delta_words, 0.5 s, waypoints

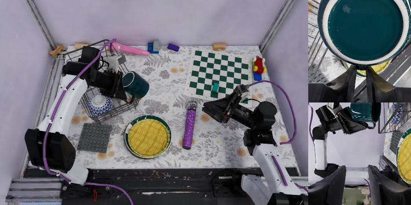R 200 718 402, -83 1 56, 7 100 7, 36. L -111 757 466, 64 73 24, 73 -48 -49, 13. Camera 979, 1 87 50, 100 -1 0

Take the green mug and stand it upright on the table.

R left 29 up 36 near 9 tipaway 9 ccw 1 tipleft 11 open 1 L right 97 up 47 near 48 tipnear 8 cw 1 tipright 24 close 13
